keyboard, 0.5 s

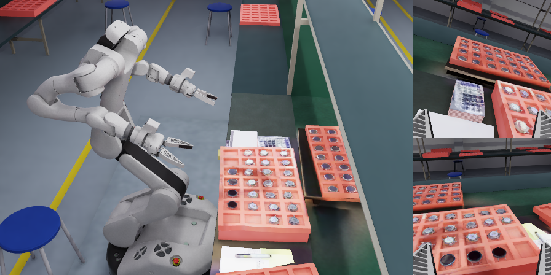R -83 1032 1374, 92 33 -21, -23 2 -97, 119. L 38 1048 1866, 90 36 -23, -11 -31 -94, 119. Base. Head 0 39. Camera 1309, 0 56 83, 100 0 0

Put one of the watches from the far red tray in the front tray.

B 20 14 -1.8
